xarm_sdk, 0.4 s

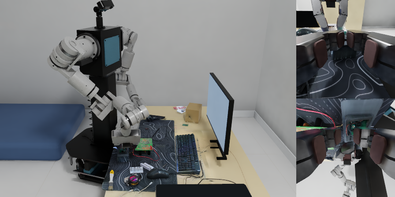R 284 -255 65, -29 63 -72, -92 -39 3, 40. L 223 -194 58, 24 -97 -8, -97 -24 -3, 20. Camera 940 -1678 962, -32 88 -34, 94 34 0
right.set_servo_cartesian([284.4, -254.8, 64.9, 177.8, 44.2, -68.5])
right.set_gripper_position(336)
left.set_servo_cartesian([223.1, -194.4, 57.8, -160.5, -84.9, -95.8])
left.set_gripper_position(166)

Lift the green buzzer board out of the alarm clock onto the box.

right.set_servo_cartesian([286.0, -256.9, 66.2, 177.7, 48.0, -68.5])
left.set_servo_cartesian([222.4, -192.7, 54.9, -163.0, -84.1, -93.1])
left.set_gripper_position(167)
